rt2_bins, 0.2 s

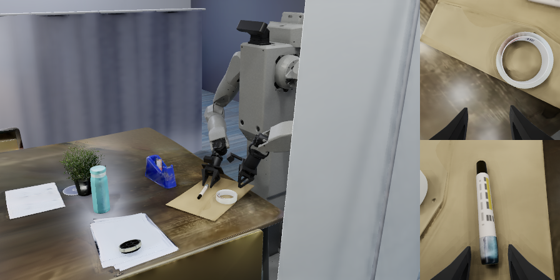R 378 -14 20, 67 42 -61, 54 -84 0, 37. L 369 224 120, 32 -27 -91, -65 -76 0, 41. Base. Head 0 58. Camera 1380 1456 895, -53 -77 -34, -82 57 0

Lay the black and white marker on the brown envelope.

0 124 128 147 130 126 129 149 128 128 128 128 128 128 137 128 128 128 128 128
